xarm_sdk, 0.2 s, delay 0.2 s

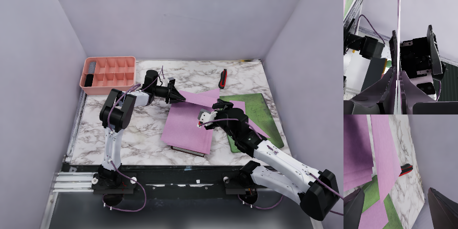R 285 -159 203, 84 44 -33, 46 -23 86, 70. L 361 -19 163, -11 -99 -11, 36 -14 92, 3. Camera -175 52 946, 49 -2 -87, -1 -100 1
right.set_servo_cartesian([285.3, -159.4, 203.0, 111.1, -23.0, 109.1])
right.set_gripper_position(667)
left.set_servo_cartesian([360.7, -19.1, 163.1, 96.8, 21.6, -3.7])
left.set_gripper_position(30)

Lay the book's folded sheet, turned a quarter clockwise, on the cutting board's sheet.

right.set_servo_cartesian([289.9, -160.4, 223.5, 96.8, -13.2, 109.6])
right.set_gripper_position(761)
left.set_servo_cartesian([374.6, -31.1, 182.7, 93.6, 20.8, -2.5])
left.set_gripper_position(0)
